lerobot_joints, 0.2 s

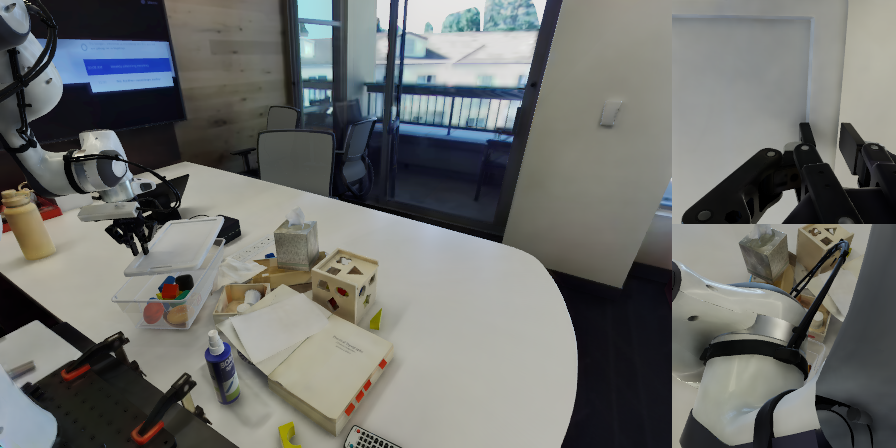R joints 47 39 -5 -113 0 150 7, 453 397 164, 2 -5 -100, -56 82 -5, 26. Camera 8 -525 666, 77 45 -45, 50 -87 -1
{"j1.pos": 46.6, "j2.pos": 38.6, "j3.pos": -4.8, "j4.pos": -112.8, "j5.pos": 0.1, "j6.pos": 150.0, "j7.pos": 6.8, "grip.pos": 29}

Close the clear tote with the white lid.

{"j1.pos": 51.8, "j2.pos": 31.8, "j3.pos": -8.1, "j4.pos": -125.5, "j5.pos": -1.9, "j6.pos": 158.4, "j7.pos": 13.6, "grip.pos": 0}
